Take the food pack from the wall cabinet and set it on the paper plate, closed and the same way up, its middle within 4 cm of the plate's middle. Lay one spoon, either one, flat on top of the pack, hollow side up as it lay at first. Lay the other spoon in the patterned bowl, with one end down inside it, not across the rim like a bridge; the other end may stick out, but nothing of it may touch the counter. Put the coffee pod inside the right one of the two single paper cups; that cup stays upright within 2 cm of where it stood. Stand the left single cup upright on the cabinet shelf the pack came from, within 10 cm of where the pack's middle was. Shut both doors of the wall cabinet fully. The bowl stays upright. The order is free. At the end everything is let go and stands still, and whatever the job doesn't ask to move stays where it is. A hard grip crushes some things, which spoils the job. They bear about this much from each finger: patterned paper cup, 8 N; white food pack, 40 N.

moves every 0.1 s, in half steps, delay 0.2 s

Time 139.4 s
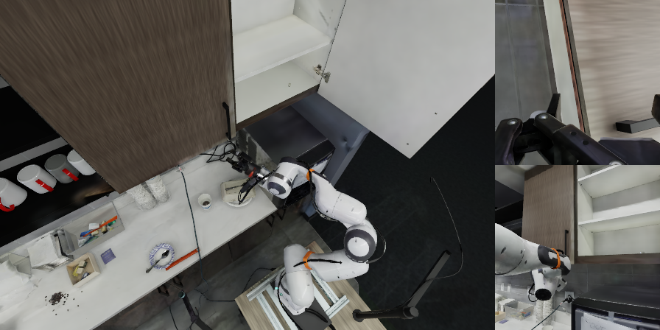C557 R475734417417467544530406485088e610732313

R575482485514514479500
R579484483516514479500
R589484485516516474500
R573482486514514479500e524518436
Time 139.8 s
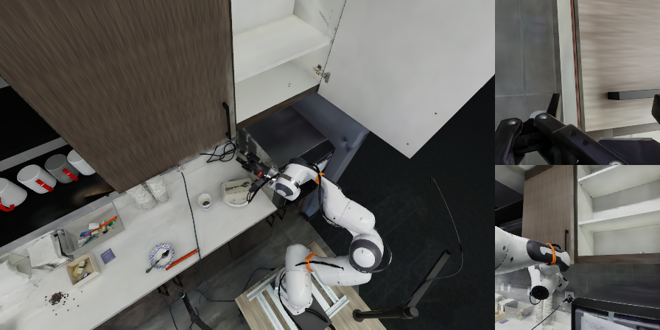C557 R486735418418473551520404481088e614733304

R578480486514514479500e523520435
R580484489516514479500
R589486491515516477500
R573482490513514480500
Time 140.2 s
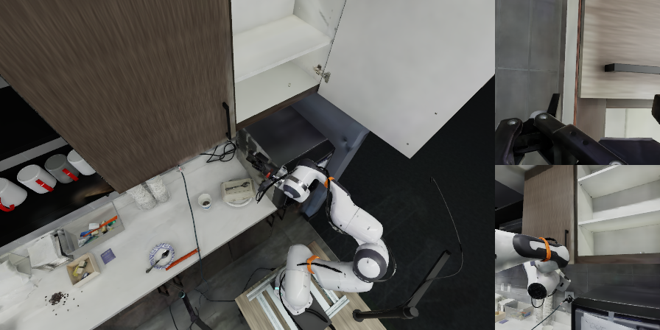C557 R498735419421478557510403476088e617735296

R578480490513514482500
R580482491513516482500
R591484495514518479500
R574482492513514482500
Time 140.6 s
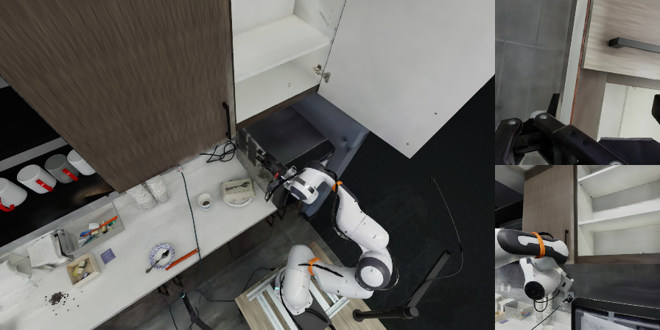C557 R510736421424481562501404473088e619738289

R577480493515514481500
R582482495516514483500
R593482498515518481500
R579482496513514485500
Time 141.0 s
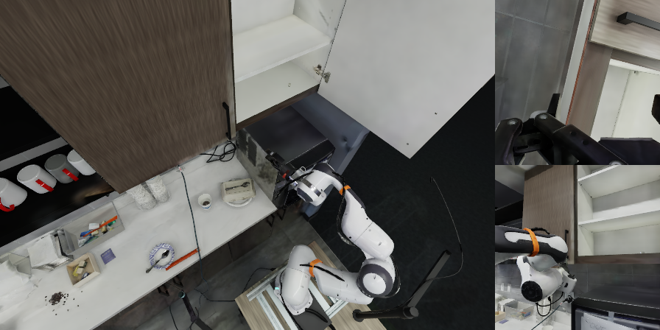C557 R521737422428484567493405470088e621740284

R582482499513516487500
R586484502513516487500
R597486505515518486500e528552475
R580486504513514487500e530554485
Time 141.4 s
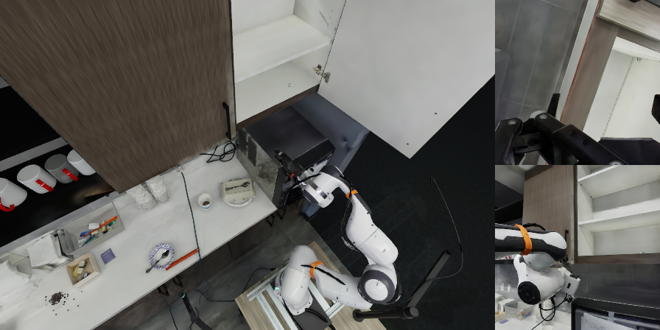C557 R533737423432484572486407467088e622743279

R585484504516514487500
R590482506517516489500
R602482512518518487500
R587480508516516487500e527556491
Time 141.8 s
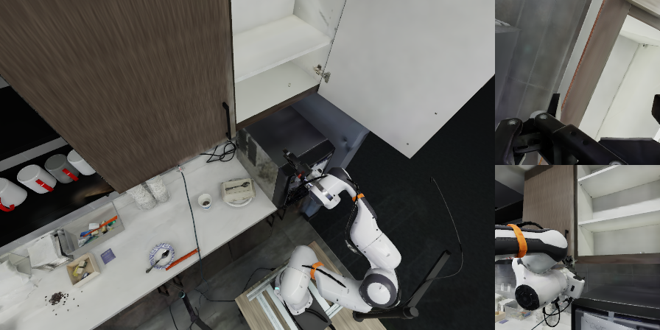C557 R544738425437485576481408465088e625748276

R590478511516516487500e529560495
R594476513517516489500
R603478518520518490500
R589476516518516491500
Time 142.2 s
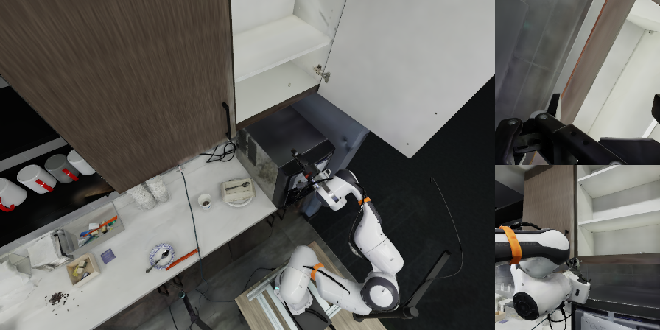C557 R555740427441483579476410463088e627753274

R593478516518516491500
R597478516518518491500e521556498
R607478518518518491500e521556498
R589476513516516492500
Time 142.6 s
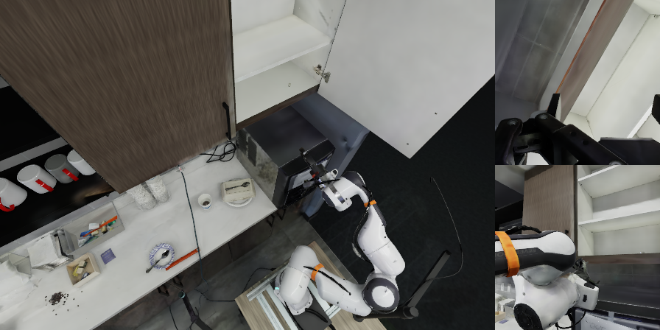C557 R567741430446480582472412460088e629759273

R595476515517516494500
R597478516517516494500
R607480522519518493500
R589478518517514494500
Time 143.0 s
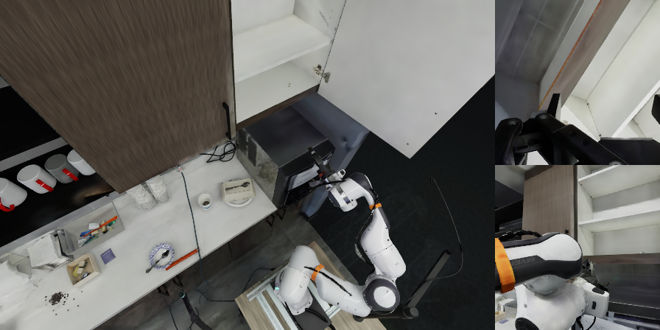C557 R578741433451477584469415458088e631764273

R591474517520514495500
R594474518521514496500
R603474522522516496500
R588474519521514496500e505518506
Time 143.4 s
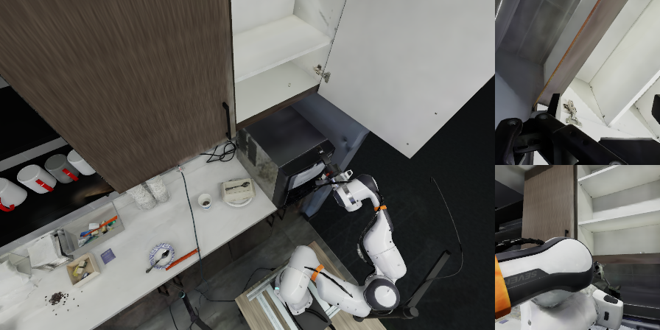C557 R590743436456473586466416457088e632768273

R589474521521512496500e506516508
R592474523521512496500
R601476528521514496500
R583474523518512496500
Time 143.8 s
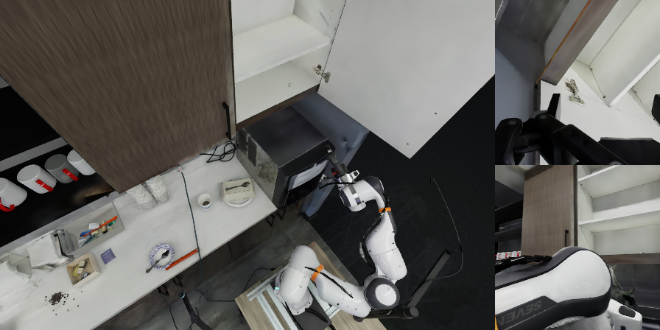C557 R602743439461467586465419453088e633771273

R586476524519512497500e505508520
R589476525521512496500e507508523
R599480529521514498500
R584480525518512496500
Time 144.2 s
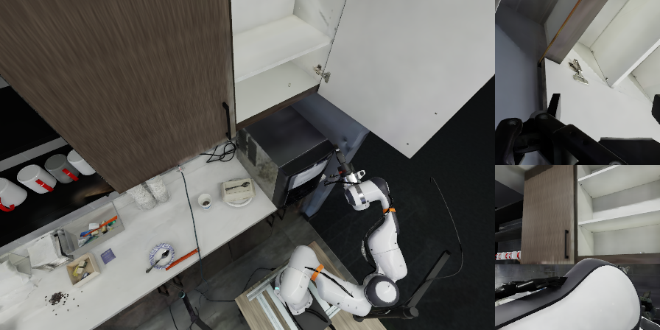C557 R614744442466461586464421450088e634773275

R585478527518512496500e505500529
R585478527519512497500e505500533
R597480529519512497500
R581482527516512496500
